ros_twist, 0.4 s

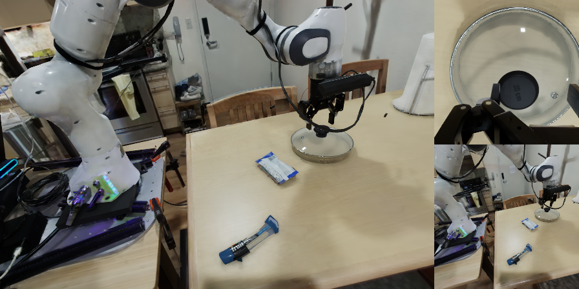R 705 -1 103, 1 -3 -100, -100 -1 -1, 76. Camera 304 -588 494, 6 84 -54, 97 -17 -16

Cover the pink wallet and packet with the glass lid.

twist: {linear: {x: 0.008, y: 0.002, z: 0.000}, angular: {x: -0.01, y: 0.00, z: -0.01}}
gripper: {position: 0.076}
